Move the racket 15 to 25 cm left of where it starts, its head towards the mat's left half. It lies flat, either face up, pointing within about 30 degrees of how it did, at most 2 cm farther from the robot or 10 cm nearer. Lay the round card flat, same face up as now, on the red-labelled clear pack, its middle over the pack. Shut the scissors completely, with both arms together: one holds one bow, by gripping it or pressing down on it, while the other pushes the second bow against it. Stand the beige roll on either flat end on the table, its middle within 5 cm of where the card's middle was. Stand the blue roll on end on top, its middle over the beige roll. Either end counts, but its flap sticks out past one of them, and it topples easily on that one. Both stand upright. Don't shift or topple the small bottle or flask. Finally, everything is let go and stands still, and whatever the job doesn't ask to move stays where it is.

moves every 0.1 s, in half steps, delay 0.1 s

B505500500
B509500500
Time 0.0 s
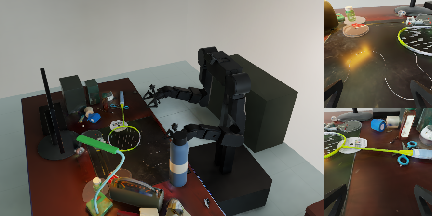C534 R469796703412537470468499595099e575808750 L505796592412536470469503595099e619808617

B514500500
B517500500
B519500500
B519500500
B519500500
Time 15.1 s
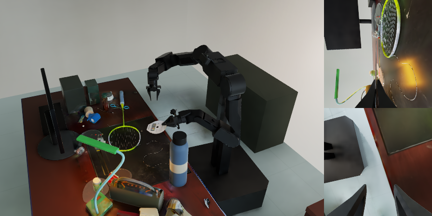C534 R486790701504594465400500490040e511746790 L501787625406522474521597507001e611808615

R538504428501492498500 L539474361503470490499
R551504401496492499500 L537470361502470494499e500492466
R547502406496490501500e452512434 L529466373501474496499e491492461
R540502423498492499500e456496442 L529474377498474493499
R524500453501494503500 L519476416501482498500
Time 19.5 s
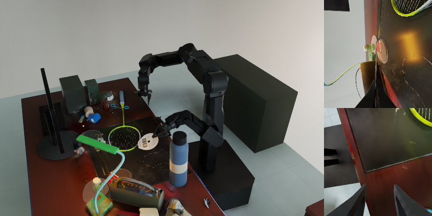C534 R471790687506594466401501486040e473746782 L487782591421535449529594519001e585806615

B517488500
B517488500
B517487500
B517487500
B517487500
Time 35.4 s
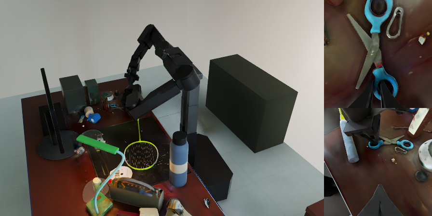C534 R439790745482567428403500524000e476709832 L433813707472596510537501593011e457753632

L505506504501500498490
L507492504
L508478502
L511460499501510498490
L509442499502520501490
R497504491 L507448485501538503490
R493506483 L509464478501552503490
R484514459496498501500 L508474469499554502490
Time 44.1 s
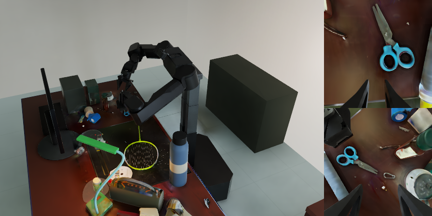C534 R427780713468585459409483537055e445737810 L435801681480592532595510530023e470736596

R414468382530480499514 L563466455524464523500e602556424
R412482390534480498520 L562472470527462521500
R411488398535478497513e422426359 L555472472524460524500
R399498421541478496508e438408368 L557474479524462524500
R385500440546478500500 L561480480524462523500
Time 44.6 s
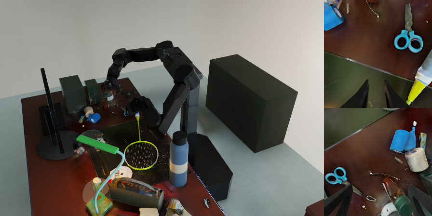C534 R410775687478595478403479507082e423732777 L444795666446578532570521568023e494748579

R381514453547478496500 L558482477524460523500
R378522460549478497500 L557486479525460521500
R380526482549480497500e493428346 L557488479523460520500e575582514
R384526494549480499500e506436340 L556490476523460520500e577584521
R405526528541488505500 L552492470525458519500
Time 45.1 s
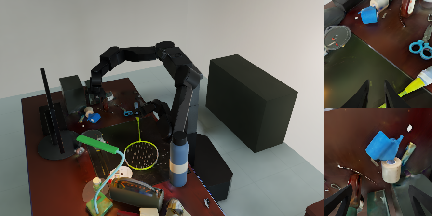C534 R386780679483598511405487471083e417717747 L455790657419556516532519593023e511765579

R435534546528494503500 L544484468524458523500
R465522537514500502500e504482474 L540486475523460520500
R487510513504504501500e506472477 L535490482520466517500
R496492501505500504500 L520494490515476511500
R496478488 L511500491508484507500e551536525
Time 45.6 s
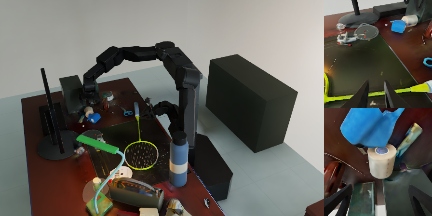C534 R376787686482595526407492465083e418713734 L465787648409540494495504600023e527780586

R501488484 L501494498504492508500e536524518
R505492485e505480478 L502498501503496503500
R504492487e504480480 L495492503
R496490499 L495492503
L495492503
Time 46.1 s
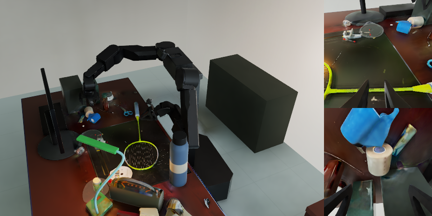C534 R376785685480595526407490464083e418709732 L466788647409539489489501599023e533784589

R501504498 L495492503
L495494503
L497494503
hold
hold
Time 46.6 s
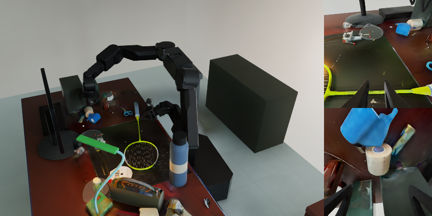C534 R376785684480595525407490464083e419709732 L466787647408538489489501599023e533784589

hold
hold
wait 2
R497514501
R496528505500504500500
R492554512502510501500
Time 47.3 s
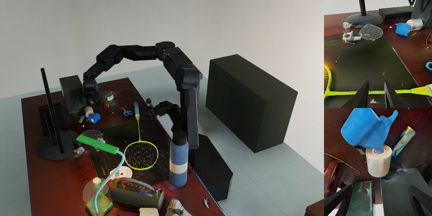C534 R376786684480595524407490464083e419710731 L466787648408538490489501599023e532784589

R495582515503512499500e501540479
R499590516503510497500e501546477
R497576516505506497500
R492560510
R493552508
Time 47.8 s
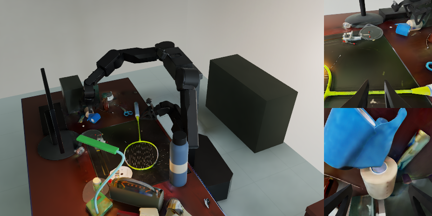C534 R374800685482595526405490470083e419717727 L466787648408538490489501599023e532784589

R496550507
R496552505
R498536506502502501460
R501520509502502501460e499520504
R501508509503502499460
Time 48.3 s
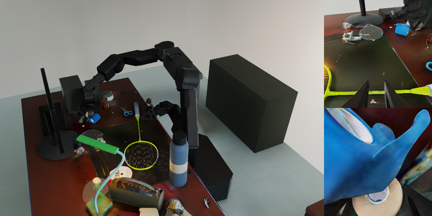C534 R373809685481595526405489471064e420723723 L466787648408538490489501599023e532784589

R504510508499502497460
R503512509499502497460
R503510509499502497460
R503490509
R505468510
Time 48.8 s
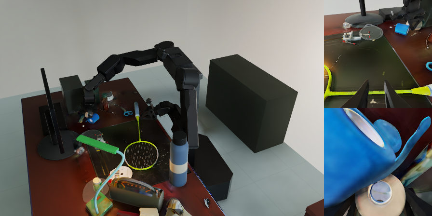C534 R373809685481595527405489471057e420722724 L466787648408538490489501599023e532784589

R504432506
R502400501
R505394491486500504490
R519414487479502501490
R544446483467504498490
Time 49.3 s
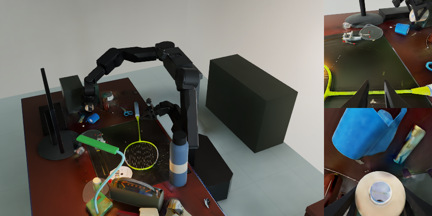C534 R376794685483596523404489474057e418714734 L466787648408538490489501599023e532784589

R556464472457506496490
R571474462445506495490e498494596
R575480457441508495490e502512597
R582484462442506496490
R585492459441506495490
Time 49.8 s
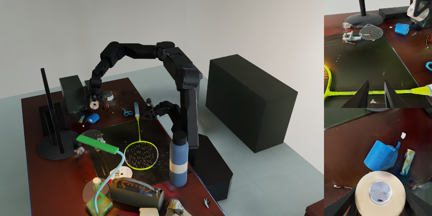C534 R388786676485597481402483492057e417713754 L466787648408538490489501599023e532784589

R590506464442504491490
R588504464441506493490
R583510464442508496490
R590516464443506494490e524606548
R592530465444508492490e531620535
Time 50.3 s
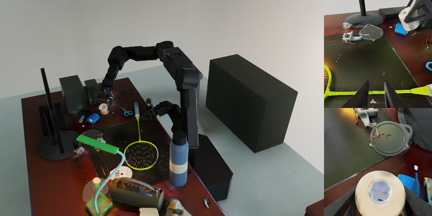C534 R406787665483574435401486510057e421729771 L466787648408538490489501599023e532784589

R587534465440510491490
R579534471447508493490
R569530474453508495490
R550520476467506498490
R541514478478502495490
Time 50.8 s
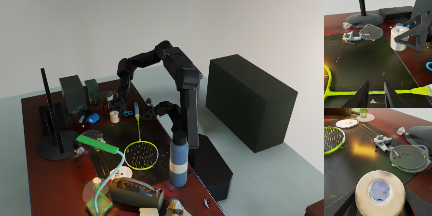C534 R423795658477538410403498524057e429755775 L466787648408538490489501599023e532784589

R521496482487498500490
R506490489
R501492492e505510497
R501492492e505510497
R500494494
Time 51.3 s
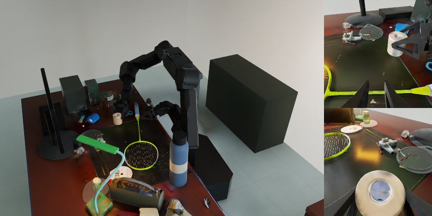C534 R426796657478532408403501524057e431760775 L466787648408538490489501599023e532784589

R504498493
R502496494
R502498494
hold
hold
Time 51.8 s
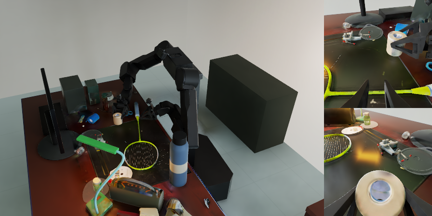C534 R427795656478532408403501524057e432761774 L466787648408538490489501599023e532784589

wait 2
R500512500
R500528500
R499538502
R499540504
R501534503
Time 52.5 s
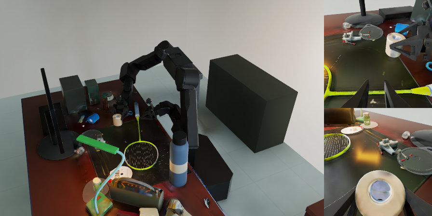C534 R426798655478530407403500524057e432762774 L466787648408538490489501599023e532784589

R504530501
R504522501501500498534
R503516503503500499534
R503512503503500499530
R503510503503500499510
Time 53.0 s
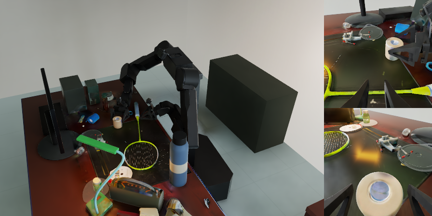C534 R426800655477530407403500524084e433764773 L466787648408538490489501599023e532784589

R503510503
R504510501
R504508501
R502488501
R502470501
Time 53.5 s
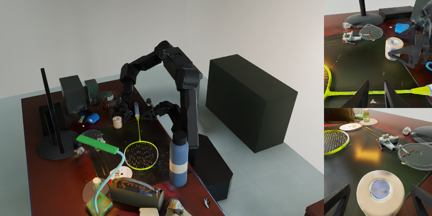C534 R426801656477532408403500524089e432763773 L466787648408538490489501599023e532784589

R498432499500500500500
R491406503502500501500
R465400510513500500500e478448516
R449422519527502494500e475436513
R429444525540504492500
